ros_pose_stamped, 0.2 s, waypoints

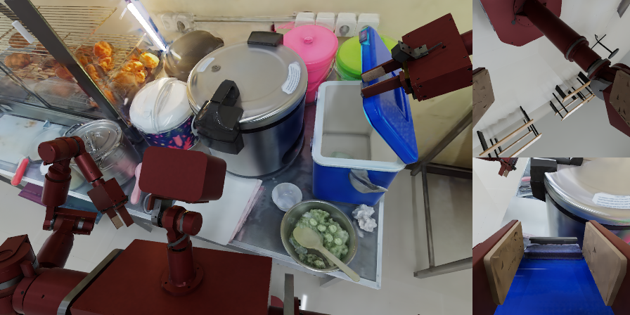R 643 -315 468, 5 81 -59, 100 -8 -3, 38. L 389 345 128, -61 -47 -64, 1 -81 59, 74. Base. Head -10 66. Camera 229 -158 841, 50 20 -84, 15 -98 -15
right_pose: {position: {x: 0.6434, y: -0.3148, z: 0.4684}, orientation: {x: -0.660, y: -0.599, z: -0.324, w: 0.318}}
right_gripper: {position: 0.0380}
left_pose: {position: {x: 0.3895, y: 0.3450, z: 0.1278}, orientation: {x: 0.900, y: -0.096, z: -0.305, w: 0.295}}
left_gripper: {position: 0.0739}
base: {forward: 0.0000, left: 0.0000, turn_left: 0.000}
head: {pan: -0.174, tilt: 1.150}

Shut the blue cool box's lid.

right_pose: {position: {x: 0.6446, y: -0.2968, z: 0.4538}, orientation: {x: -0.675, y: -0.613, z: -0.293, w: 0.289}}
right_gripper: {position: 0.0316}
left_pose: {position: {x: 0.3898, y: 0.3446, z: 0.1281}, orientation: {x: 0.900, y: -0.092, z: -0.303, w: 0.299}}
head: {pan: -0.173, tilt: 1.150}
